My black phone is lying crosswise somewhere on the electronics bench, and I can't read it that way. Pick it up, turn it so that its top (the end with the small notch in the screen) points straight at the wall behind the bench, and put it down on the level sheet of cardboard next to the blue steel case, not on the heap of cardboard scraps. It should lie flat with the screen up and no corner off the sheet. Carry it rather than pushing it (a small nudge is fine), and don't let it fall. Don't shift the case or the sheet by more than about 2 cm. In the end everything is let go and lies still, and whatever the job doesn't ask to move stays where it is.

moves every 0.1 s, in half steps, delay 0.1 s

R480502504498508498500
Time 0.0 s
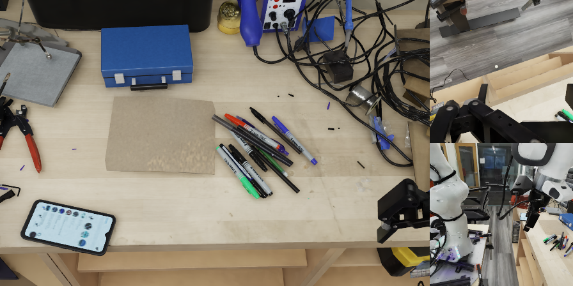C559 R577653301478596483405483527088e562545205

R459504510499516494500
R430506516499524492500
R410508522499528492500
R400510523499530492500
R422508517501524494500
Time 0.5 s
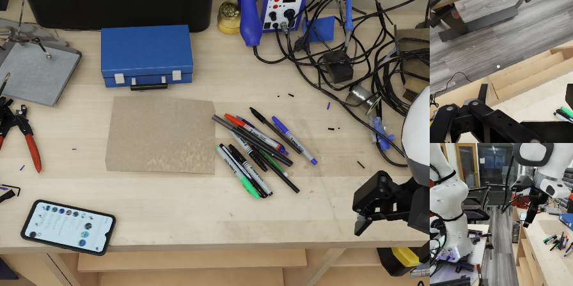C559 R568654304480597483407487536088e562545205

R424508517501524494500
R422508519501526494500
R410510522501530492500
R422510517501526494500
R420512519501526494500
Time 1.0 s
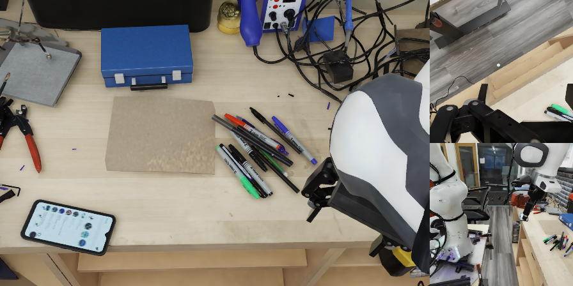C559 R553655307483597485413492548088e560545206

R418512521501528494500
R412514522501530494500
R424512519498524496500
R422512521498524496500
R417510525498526496500
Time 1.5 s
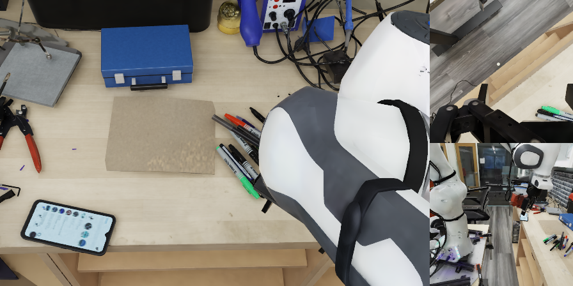C559 R538657310485598487420496560088e558544208

R407510530501530494500
R419508527500526496500
R417510529498526496500
R415510531498528496500
R407512532498530496500
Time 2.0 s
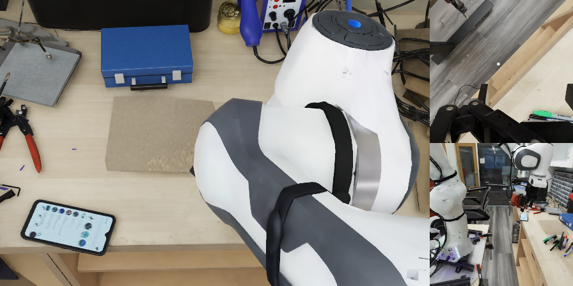C559 R523660313488599489431499572088e555544214

R419510527498524498500
R415512527498524498500
R413514530500526498500
R405516532500530496500
R417514527498524496500
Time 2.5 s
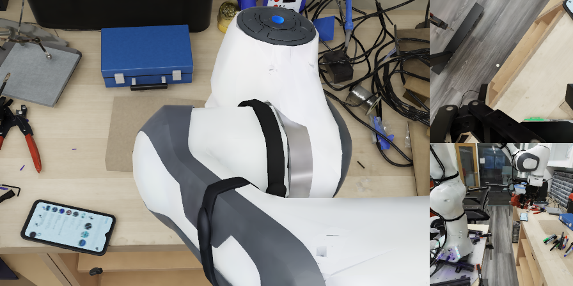C559 R509662316489599491441501580088e552544220

R417518527498524496500
R419520531501526494500
R413524534501528492500
R425520529501524494500
R421524529501524494500
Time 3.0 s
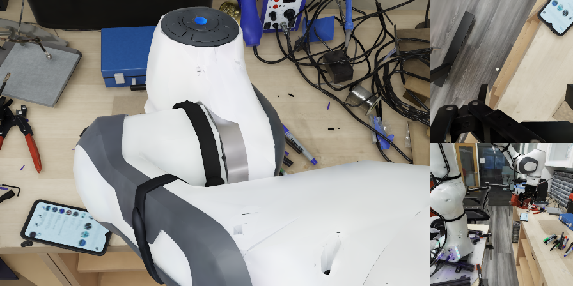C559 R494665320490599492453502588088e549546229

R419526533501526494500
R413530534501528494500
R425526529501524494500
R423532529500524496500
R421538531501526494500
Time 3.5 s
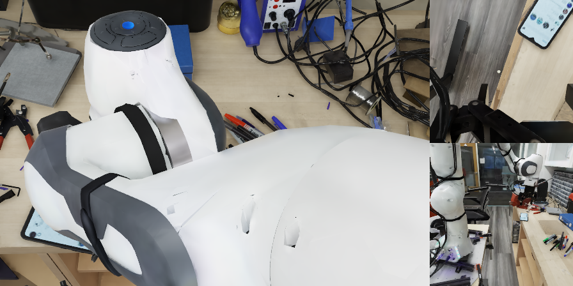C559 R480669323492600494467503594088e545549239

R413542532501528494500
R425536527500522496500
R425544527502524496500
R427552530502526496500
R425560531503528494500
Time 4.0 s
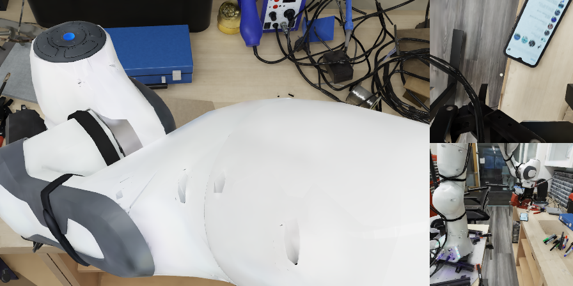C559 R467676326495600495480504598088e540554250

R437552529502524496500
R443562529502526496500
R453564528504526496500
R459564527505526494500
R466554523505522494500
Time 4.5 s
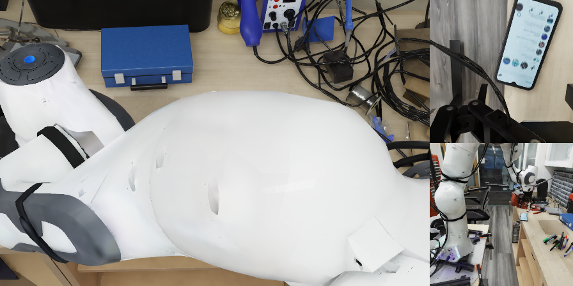C559 R457688328497600497497503600088e533561259

R474548520504522496500
R480540518504522496500
R488534517504522496500
R491528515504520496500
R491522515504516496500
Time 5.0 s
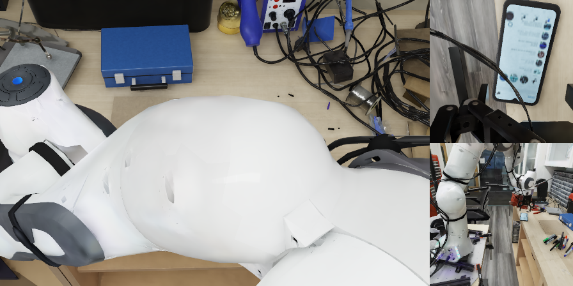C559 R454696329499600497509503600088e528566263

R491518513504514496500
R493518513504514498500
R493518513506516499500
R495518514506514499500
R497514512504510496500
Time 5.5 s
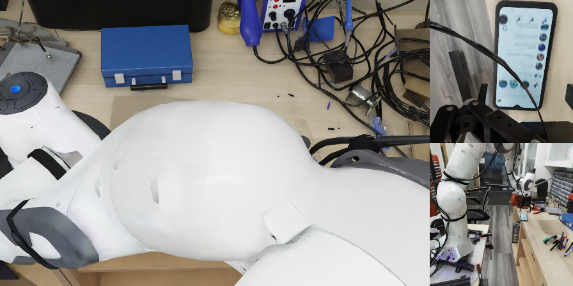C559 R453700330499600498517502598088e526568264

R497508510504506498500e482506494
R497504510504504498500e484504495
R495500510
R493498505
R493498505
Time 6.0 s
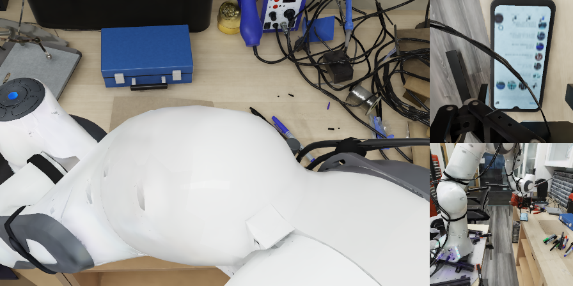C559 R454701330501600500518500598088e525568263

R493498505
R496500502
hold
hold
hold
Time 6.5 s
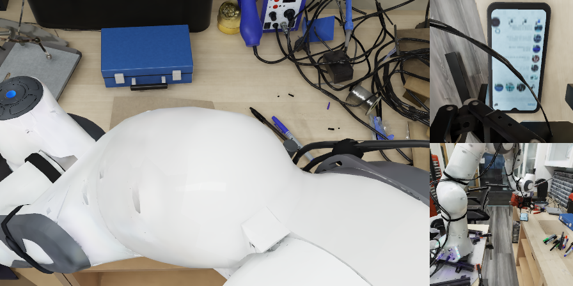C559 R453700331500600500520500598088e524569263

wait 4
R492508499
R486518499
R480532496
R478542498
R484534501
R488530503e472520500
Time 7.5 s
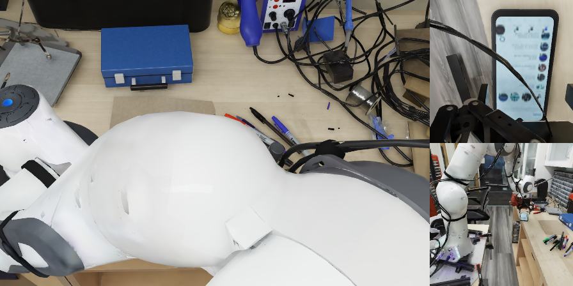C559 R450705330500600499520501598088e522571264

R490526505e472516498
R492522503
R492520499
R496516502
R500514504
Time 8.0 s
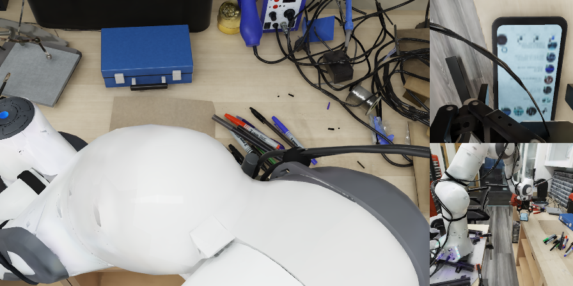C559 R448709330501600500521500598088e518574264

R502510504
R502508502e487504493
R500506502e487502491
R498506500
R498506500500494500500
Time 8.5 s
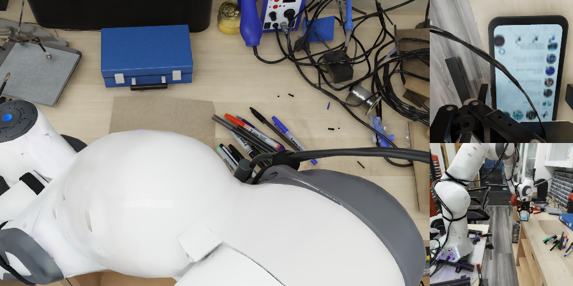C559 R448711330501600500522500597088e517575264

R500506500500494500500
R502508502498494500500
R502510502498494500500
R502510502498494502500
R502510500498494502500
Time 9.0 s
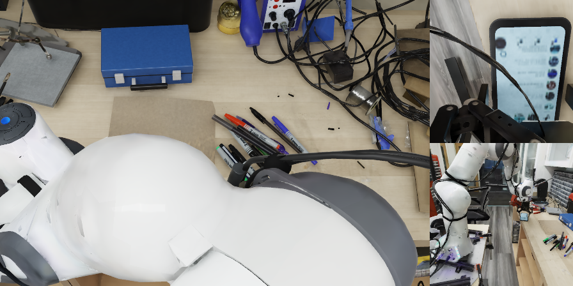C559 R448713330501600500522500597088e515576264

R502508500500494502500e490504495
R502504500500494500500e491502493
R502502500500492500500
R500500498500492500500
R502500500498494500500
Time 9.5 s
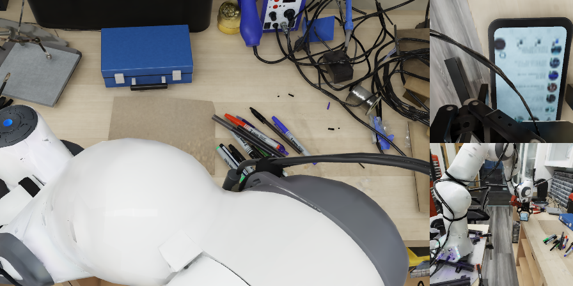C559 R448714330501600500522499598088e514576263

hold
hold
hold
hold
hold
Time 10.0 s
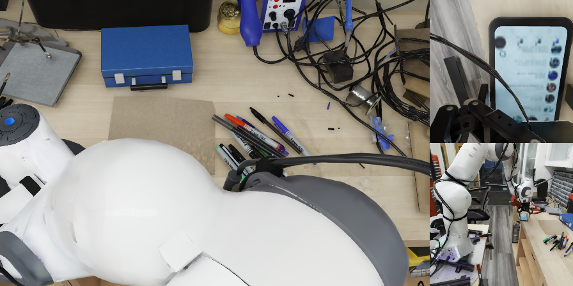C559 R448714330500600500520500598088e514576263

hold
R500500498500500500460
R500500498500500500460
R500500496500500500460
R500500498500500500460
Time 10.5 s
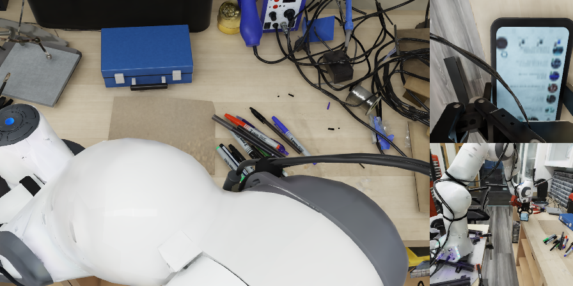C559 R448714331500600500520500598079e514576263

R500500498500500500460
R500500498500500500460
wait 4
R502482498
R502462498
R508426505500486500490
R513390511500474500490
R528370527498462500490
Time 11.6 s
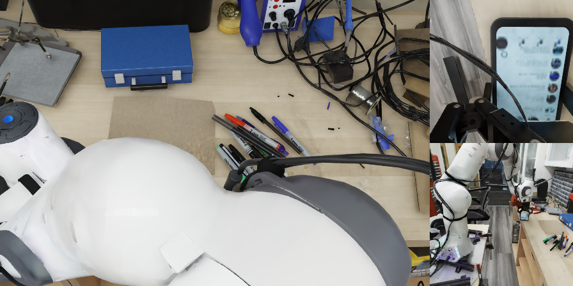C559 R448710331500600500515500599079e516574263

R541366540498454500490
R556390553500450498490
R561418560500448498490
R563452562500448498490
R561474562500446496490
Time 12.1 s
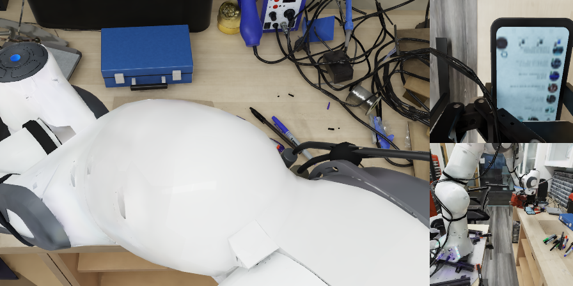C559 R454693340499600500488500599079e523568262

R559484563500446496490
R554488567500446496490
R550490571500446498490
R550492573500446498490
R550494575500446498490
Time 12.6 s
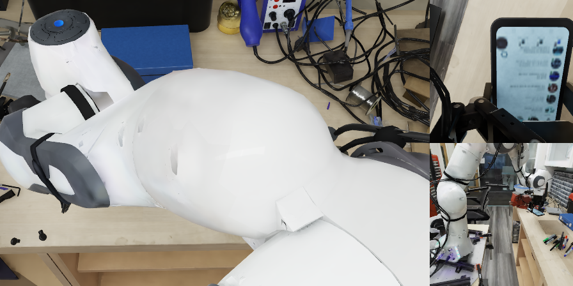C559 R466691352499600500453500588079e528570267

R550494575500446496490
R550494575500446496490
R550494575500446498490
R549494577500446498490
R551494577502446498490
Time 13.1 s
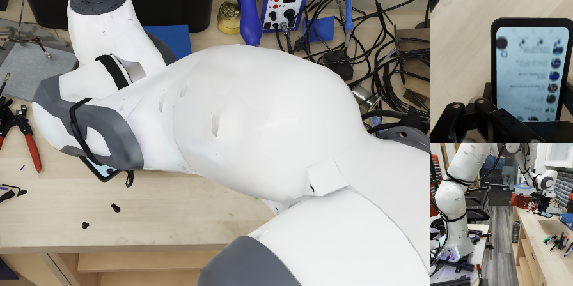C559 R475692364499600500426499567079e532573273

R549494577502446496490
R548494575500446496490
R542492566500446496490
R539492562500446498490
R531496553500448498490
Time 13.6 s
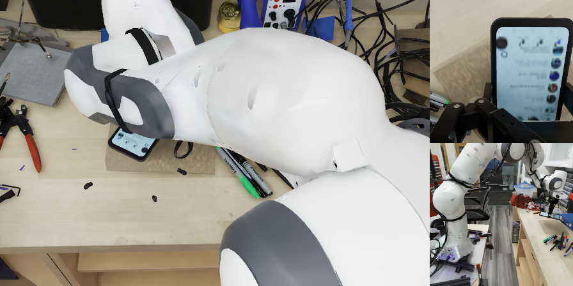C559 R483692376499600500408499539079e536578278

R526500544500448498490e510528523
R519516534500446496490
R514532525500446496490
R511550517502454496490
R509562515502464496490
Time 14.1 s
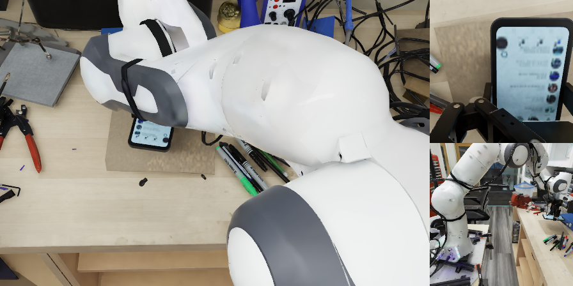C559 R486696379499600499400499507079e537583282

R507546517504476498490
R502542520504486500490
R502534522506492501490
R502524524506496501490
R502522524506498501490
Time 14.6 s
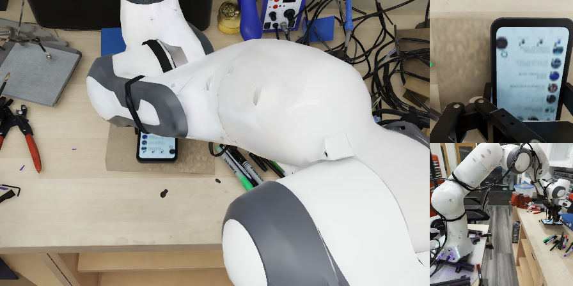C559 R487706379500600497400500497079e537588285

R502520522506498499490
R502518522508498499490
R502512522508498499490
R502512522508498499490
R502510520506500499490
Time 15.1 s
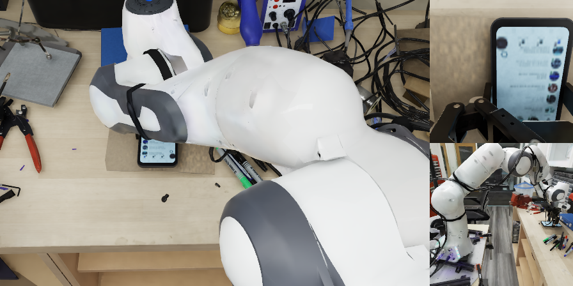C559 R486710379500600497400499497079e536590286

R504506520506500499490
R502506520506500499490
R502504522508500499490
R502504522508500499490
R504508520508500499490
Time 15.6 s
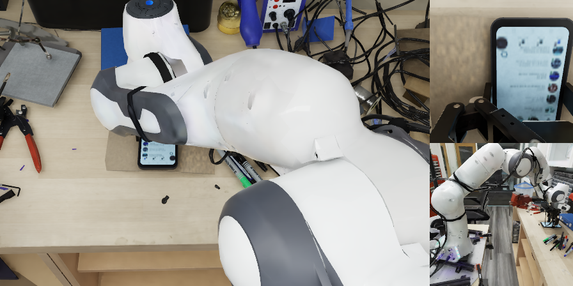C559 R486712379499600497400499497079e536591287

R504506520506500499490
R504506520506500499490
R504506518506500499490
R504506518506500499490
R504506518506500499490
R505504516
R503502512
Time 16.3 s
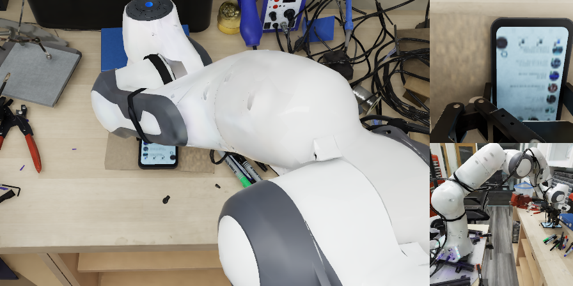C559 R486712380500600499400500496079e536592287

R503502510
R501502506
hold
hold
hold
